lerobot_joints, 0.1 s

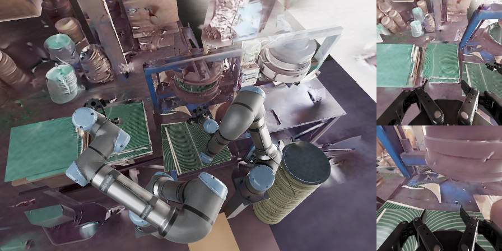R joints -46 -121 -136 28 64 26, 565 -121 49, 73 9 -68, 12 -99 0, 88. L joints -45 -54 -111 -85 71 41, 375 373 425, 47 0 -88, 1 -100 1, 88. Camera -231 138 1261, 52 -13 -85, -26 -97 0
{"right_j1.pos": -46.5, "right_j2.pos": -121.2, "right_j3.pos": -136.1, "right_j4.pos": 28.3, "right_j5.pos": 64.1, "right_j6.pos": 26.2, "right_grip.pos": 100, "left_j1.pos": -44.7, "left_j2.pos": -53.8, "left_j3.pos": -111.2, "left_j4.pos": -85.0, "left_j5.pos": 70.7, "left_j6.pos": 40.7, "left_grip.pos": 100}

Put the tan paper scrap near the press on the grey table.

{"right_j1.pos": -45.2, "right_j2.pos": -124.0, "right_j3.pos": -137.1, "right_j4.pos": 32.3, "right_j5.pos": 63.0, "right_j6.pos": 26.8, "right_grip.pos": 100, "left_j1.pos": -44.7, "left_j2.pos": -53.8, "left_j3.pos": -111.2, "left_j4.pos": -85.0, "left_j5.pos": 70.7, "left_j6.pos": 40.7, "left_grip.pos": 100}
